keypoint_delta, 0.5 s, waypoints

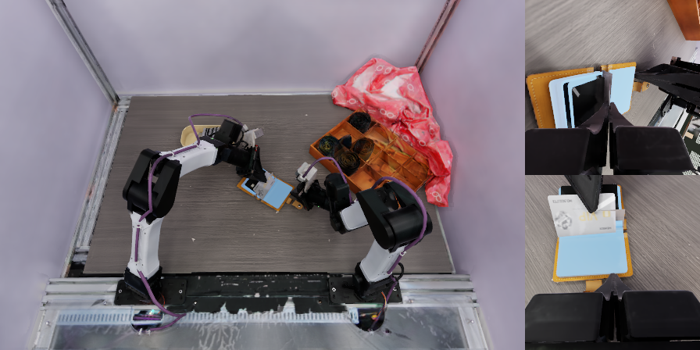R 85 947 464, -74 37 55, 60 0 80, 0. L -12 926 509, 76 65 5, 62 -70 -34, 0. Camera 966, -1 87 49, 100 2 0

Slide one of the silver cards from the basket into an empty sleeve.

R500502499502503499502504498 L503494502501498500507492498
